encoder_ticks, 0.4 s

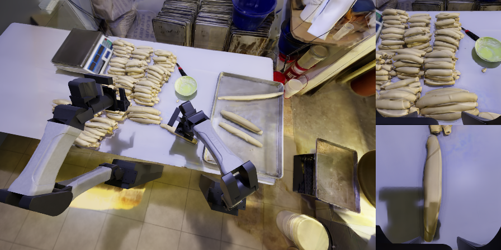R joints 40 111 91 -56 -9 -36, 299 -53 91, 7 28 -96, 97 -22 1, 60. L joints 0 73 72 -42 0 0, 339 307 231, 74 0 -67, 1 -100 0, 74. Camera 113 -75 794, 30 7 -95, 21 -98 -1
2500,3313,3085,1410,1941,1636,60,2053,2877,2867,1576,2048,2046,74

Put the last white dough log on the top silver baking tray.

2561,3397,3172,1427,1959,1713,60,2053,2877,2867,1576,2048,2046,74
